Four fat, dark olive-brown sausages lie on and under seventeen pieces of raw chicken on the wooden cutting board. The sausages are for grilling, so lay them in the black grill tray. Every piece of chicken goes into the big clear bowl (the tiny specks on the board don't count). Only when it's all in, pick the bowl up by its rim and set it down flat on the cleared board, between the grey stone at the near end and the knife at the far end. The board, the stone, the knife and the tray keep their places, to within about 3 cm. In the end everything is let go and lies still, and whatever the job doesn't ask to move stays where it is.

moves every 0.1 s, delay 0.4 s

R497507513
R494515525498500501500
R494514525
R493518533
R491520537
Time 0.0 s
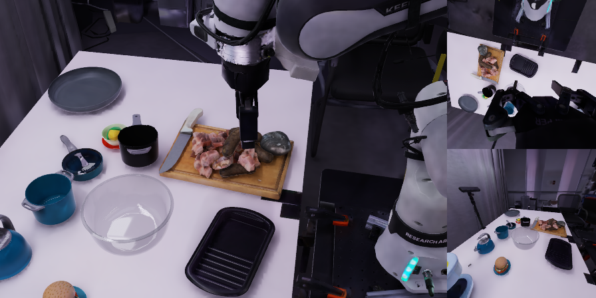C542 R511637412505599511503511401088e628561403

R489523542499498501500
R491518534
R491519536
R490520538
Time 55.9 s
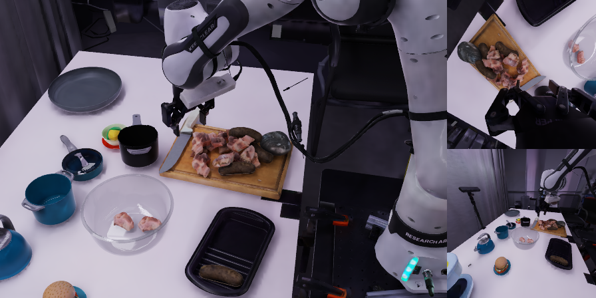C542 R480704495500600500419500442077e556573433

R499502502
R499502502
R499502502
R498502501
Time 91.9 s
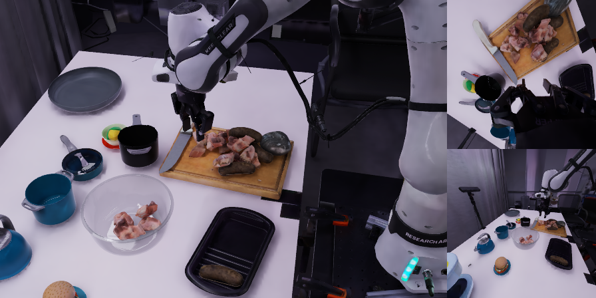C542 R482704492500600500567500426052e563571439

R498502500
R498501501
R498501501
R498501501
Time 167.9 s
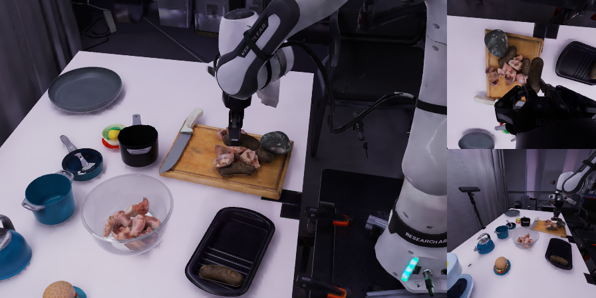C542 R509708489500600498488498401030e572564432

R505489496
R505489496
R505490496
R504492497
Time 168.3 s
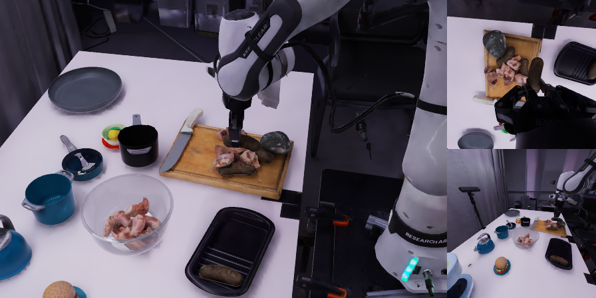C542 R509708488500600498488498401030e573563431

R504495498
R503498500
R502501501
R501502501
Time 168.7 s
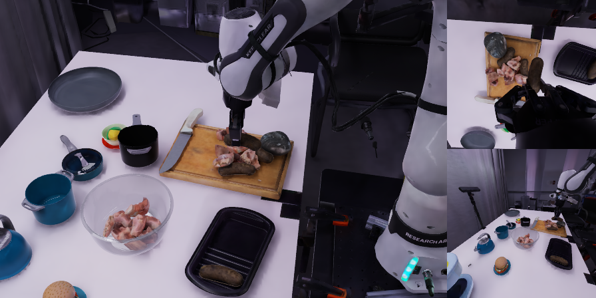C542 R509705487500600500487500401030e575562430

R500502501
R499502500
R499502501
R498502501
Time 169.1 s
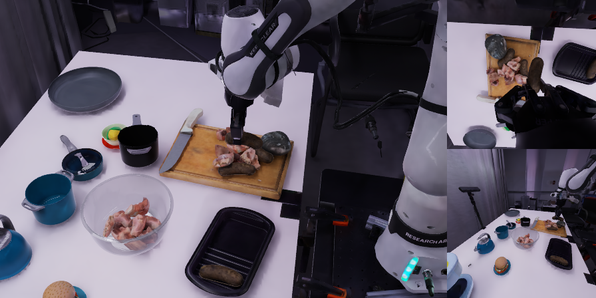C542 R510704487500600501486501401030e576561429

R498502502
R498501502
R498501502
R498501502
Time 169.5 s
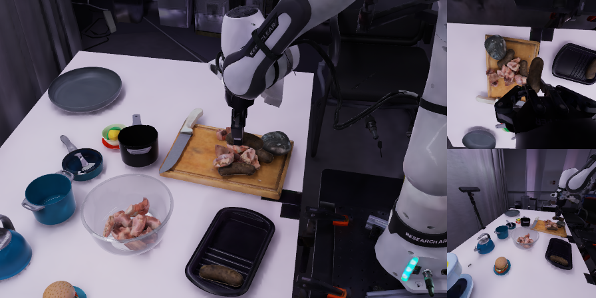C542 R510704487500600500486500401030e576561429

R498502502
R499502501
hold
hold
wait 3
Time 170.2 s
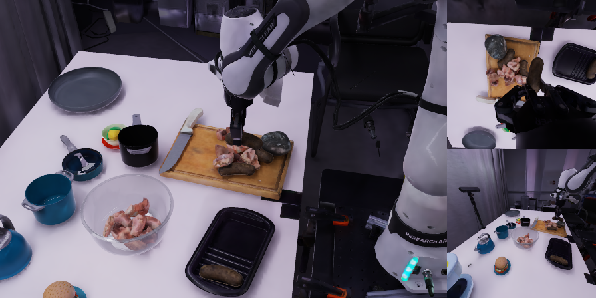C542 R510705487501600500486500401030e575562429

R498499485500501500490
R496500470
R496500467500502500490
R496499458500503500490
R497496454501504501490
R498494451501504502490
R498495448502504502490
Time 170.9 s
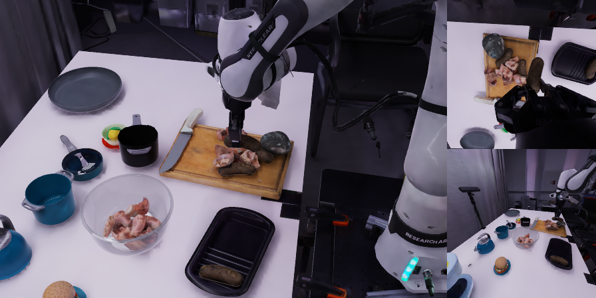C542 R508706483501600499486500401030e575562428

R499496447502504503490
R499497449502504503490
R499501450502504503490
R499504451502504503490
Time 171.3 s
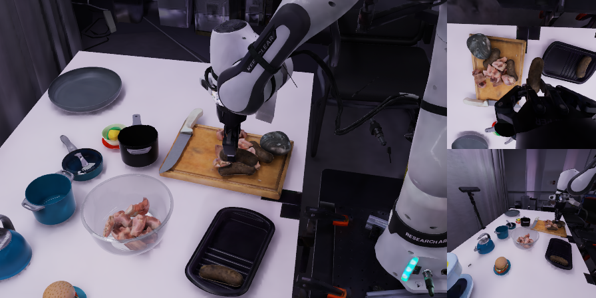C542 R506707470503600498484499401030e575561425

R499507452502504503490
R499511453502504503490
R499514454502504503490
R498516456501504502490
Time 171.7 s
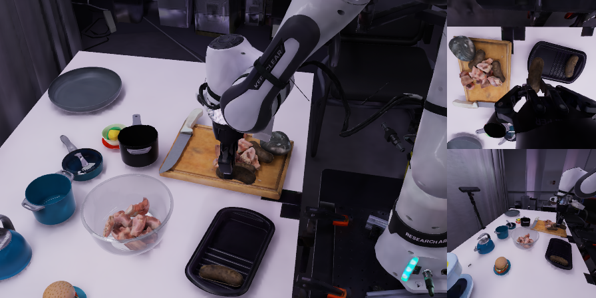C542 R504708455502600499481499402030e577560421

R498522457501504502490
R496527459501504502490
R496530461501504502490
R497536465500505502490
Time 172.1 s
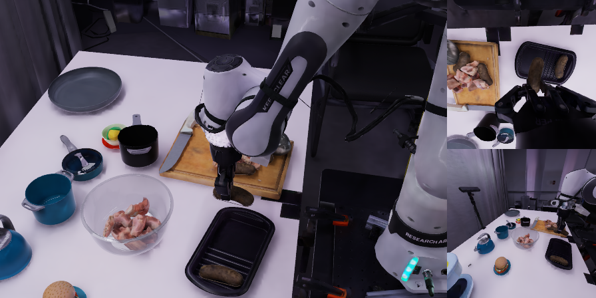C542 R503711442502600499479500402030e575560418

R497541469500505502490
R497544472500504502490
R498548479500503502490
R497550486500503502490
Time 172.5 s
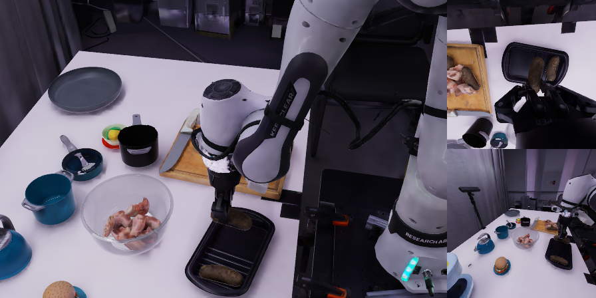C542 R502718430502600500476501403030e569562418

R496543493
R495534497
R495521499
R495510499
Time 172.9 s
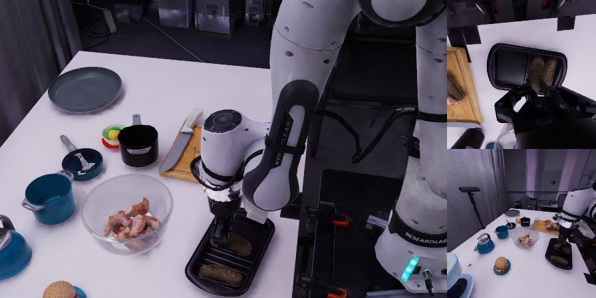C542 R502730423501600500474501403030e558568418

R496503499500501502514
R497500499500501502510
R497499498500501502510
R499500498
